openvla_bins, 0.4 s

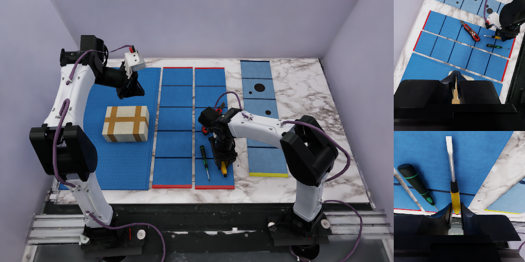R 95 124 881, -1 50 86, 98 -15 10, 18. L -191 -137 808, 76 6 65, 34 82 -47, 0. Camera 851, 0 -49 -87

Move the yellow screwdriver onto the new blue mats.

128 128 128 128 128 128 0 128 128 128 128 128 128 0
